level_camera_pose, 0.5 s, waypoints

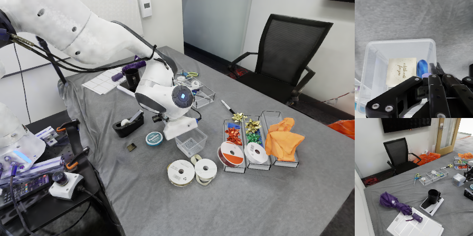R -100 570 629, -27 77 58, -90 1 -44, 3. Camera 620, -4 67 74, 100 6 0
R475642407473577558410501456003

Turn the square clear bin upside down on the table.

R474641408471576558411502453000
